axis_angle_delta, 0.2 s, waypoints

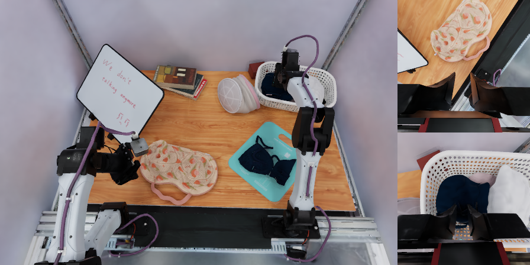R 611 -329 98, 73 -13 -67, -17 -98 1, 27. L 136 240 190, 32 -55 -77, -86 -51 1, 37. Camera -172 12 955, 51 2 -86, 2 -100 -1

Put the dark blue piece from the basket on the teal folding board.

right position: -0.1 0.0 3.8; rotation: -0.20 -0.79 -0.58 1.6; gripper: 0.0
left position: -0.1 0.0 0.0; rotation: -0.16 0.99 -0.01 0.5; gripper: 3.8
